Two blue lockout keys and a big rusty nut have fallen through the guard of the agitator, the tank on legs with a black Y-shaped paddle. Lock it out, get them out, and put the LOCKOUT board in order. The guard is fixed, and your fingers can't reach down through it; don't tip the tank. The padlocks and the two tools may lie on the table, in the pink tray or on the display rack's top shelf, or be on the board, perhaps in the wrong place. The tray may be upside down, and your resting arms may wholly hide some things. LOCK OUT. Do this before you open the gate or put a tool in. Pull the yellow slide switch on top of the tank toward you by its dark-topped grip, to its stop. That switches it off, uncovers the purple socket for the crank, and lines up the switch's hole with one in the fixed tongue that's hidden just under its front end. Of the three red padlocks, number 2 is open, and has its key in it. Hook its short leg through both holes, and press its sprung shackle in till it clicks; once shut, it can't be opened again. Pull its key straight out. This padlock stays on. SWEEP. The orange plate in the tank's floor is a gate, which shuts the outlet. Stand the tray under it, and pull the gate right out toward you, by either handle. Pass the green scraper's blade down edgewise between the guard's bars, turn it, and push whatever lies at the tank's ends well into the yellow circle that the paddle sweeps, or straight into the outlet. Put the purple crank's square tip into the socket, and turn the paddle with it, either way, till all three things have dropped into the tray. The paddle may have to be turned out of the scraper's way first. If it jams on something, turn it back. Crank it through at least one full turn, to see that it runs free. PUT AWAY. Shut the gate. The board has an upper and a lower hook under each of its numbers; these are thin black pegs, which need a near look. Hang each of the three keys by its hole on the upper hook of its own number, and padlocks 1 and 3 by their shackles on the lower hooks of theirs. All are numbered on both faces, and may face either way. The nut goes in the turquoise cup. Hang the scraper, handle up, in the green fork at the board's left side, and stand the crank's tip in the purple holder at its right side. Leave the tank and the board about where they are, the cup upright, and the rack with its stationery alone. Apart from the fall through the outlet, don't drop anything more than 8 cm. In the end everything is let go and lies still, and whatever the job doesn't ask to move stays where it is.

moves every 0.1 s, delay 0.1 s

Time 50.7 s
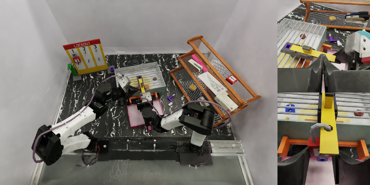C558 R499713372481512598598490520042 L494681368586506551551498414000

R502500502500512501490
R499499501500510501490
R497499501500508501490
R497499501500506501490
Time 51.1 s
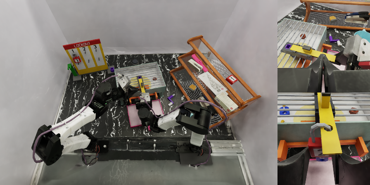C558 R499713372489511599599491512042 L494681368586506551551498414000

R498499501499504501490
R498499500499503501490
R498499500
R497499499
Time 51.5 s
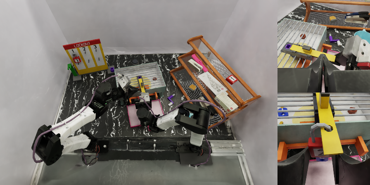C558 R499713372490511599599491511042 L494681368586506551551498414000

R497499499
R498499499
R498499500
hold
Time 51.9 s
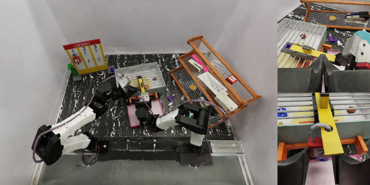C558 R499713372493512599599491508042 L494681368586507551551498414000

hold
R498499500
R498499500
R498499500
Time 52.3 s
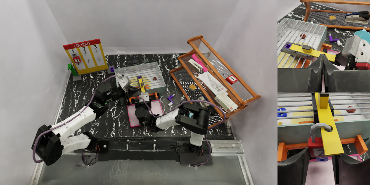C558 R499713372493512599599492508042 L494681368586507551551497414000

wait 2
R499500500500500500517 L500500500500500500540
R499500500500500500517 L500500500500500500540
R499500500500500500516 L500500500500500500540
L500500500500500500509
R501502500 L500500500500500500505
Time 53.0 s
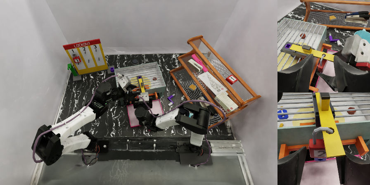C558 R499712373493512599599492508058 L494681368586507551551497414044

R501502500
R501502500
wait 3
R502500487 L505501500494494501500
R503499475 L511501500489488501500
R517499471499500499500 L512503499486483502500
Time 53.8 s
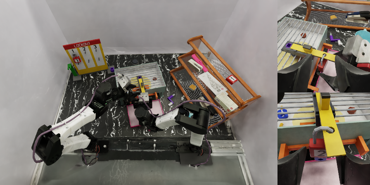C558 R498713371492512599599492509058 L494681368584509554554496416045

R533498470498500499500 L511506497485481501500
R543496479498502499500 L504511499485481502500
R548492488497503500500 L500515500486480502500
R549492494496502499500 L498516499487479502500
